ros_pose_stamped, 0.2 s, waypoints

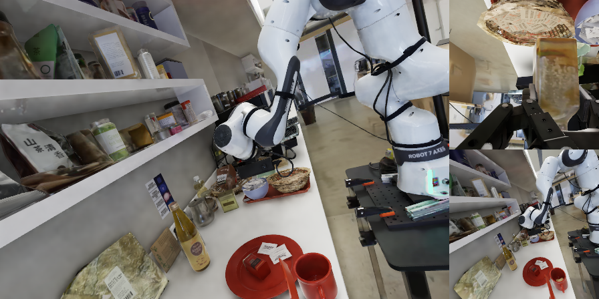R 487 -93 259, -5 -83 -56, 100 -2 -6, 41. Camera 250 782 531, 40 -89 -19, -87 -31 -37
pose: {position: {x: 0.4874, y: -0.0931, z: 0.2588}, orientation: {x: 0.622, y: 0.627, z: -0.355, w: 0.308}}
gripper: {position: 0.0411}

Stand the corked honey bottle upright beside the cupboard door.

pose: {position: {x: 0.4412, y: -0.0480, z: 0.2221}, orientation: {x: 0.626, y: 0.607, z: -0.354, w: 0.337}}
gripper: {position: 0.0008}
